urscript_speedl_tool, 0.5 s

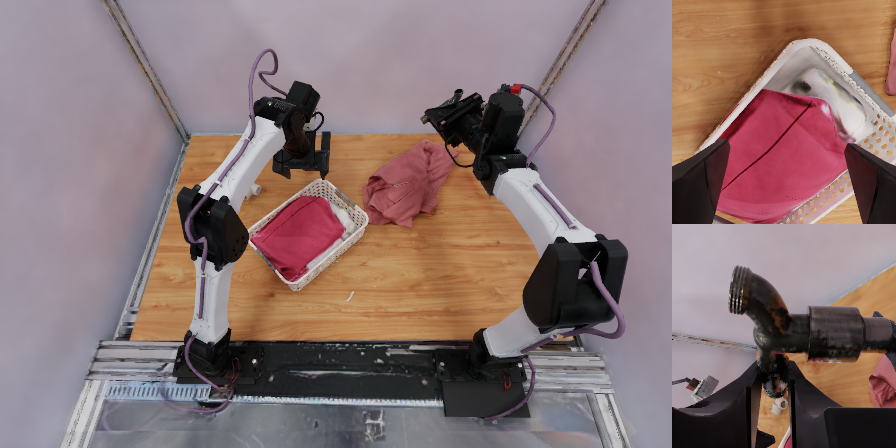R 220 540 616, -27 18 95, 53 85 -2, 19. L -91 674 555, 10 92 38, 99 -7 -8, 87. Camera 855, -1 86 51, 100 2 0

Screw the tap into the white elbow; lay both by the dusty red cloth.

speedl(in_tool([0.012, -0.030, -0.006, 0.30, 0.10, 0.32]), a=5) # right
rq_move(255) # right
speedl(in_tool([0.037, -0.093, 0.021, 0.06, -0.05, -0.48]), a=5) # left
rq_move(0) # left
